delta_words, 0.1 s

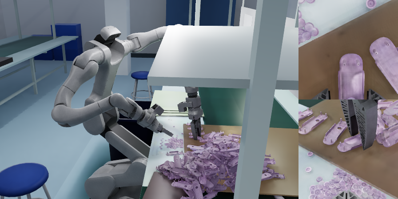R 120 745 1473, 67 64 37, 48 0 -88, 0. L 278 781 1528, 15 98 -10, 53 0 85, 42. Base. Camera 809, 0 34 94, 100 0 0

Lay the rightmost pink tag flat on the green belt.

R right 0 tipaway 0 L right 1 down 2 tipaway 0 close 15
